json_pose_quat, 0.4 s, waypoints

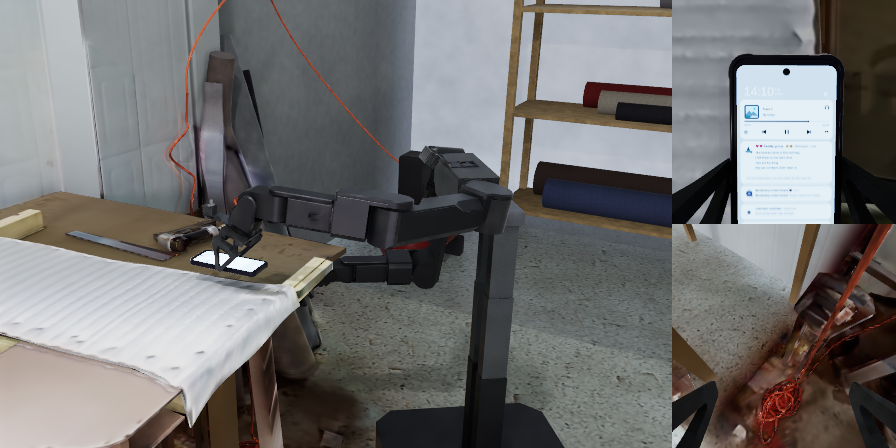R 610 -265 -240, 84 -8 -54, -1 -99 13, 99. L 753 300 131, 39 -15 -91, -44 -90 -4, 82. Base. Camera 659 1872 790, -9 -93 -34, -99 10 0
{"right": {"position": [0.610, -0.265, -0.240], "rotation": [0.060, 0.876, 0.029, 0.477], "gripper": 0.099}, "left": {"position": [0.753, 0.300, 0.131], "rotation": [0.029, 0.950, -0.225, 0.213], "gripper": 0.082}, "base": [0.000, 0.000, 0.000]}

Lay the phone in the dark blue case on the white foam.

{"left": {"position": [0.769, 0.356, 0.126], "rotation": [0.024, 0.957, -0.190, 0.219], "gripper": 0.041}}
